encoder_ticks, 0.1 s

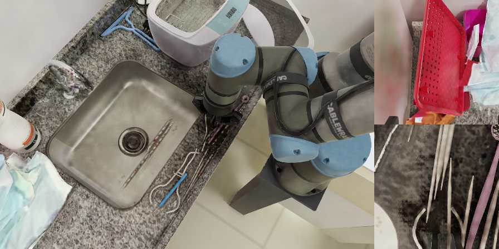R joints -56 -68 -157 -43 91 118, 257 -290 136, 0 0 -100, -100 -10 0, 12. L joints -45 -53 -111 -85 71 41, 372 364 538, 50 0 -87, 0 -100 0, 88. Camera 157 4 874, 20 -30 -93, -83 -55 0
1408,1269,260,1558,3081,3392,12,1537,1448,786,1085,2855,2512,88

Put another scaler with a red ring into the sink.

1406,1263,257,1564,3081,3389,12,1537,1448,786,1085,2855,2512,88
